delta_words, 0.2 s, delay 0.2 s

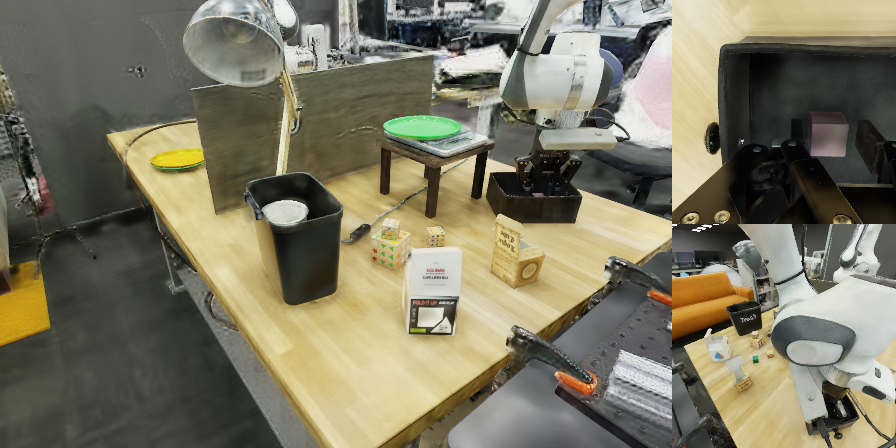R 460 437 882, 0 100 0, -100 0 6, 42. Camera 476, -1 49 87, 100 2 0

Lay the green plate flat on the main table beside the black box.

R left 1 up 65 away 1 tipaway 0 close 1
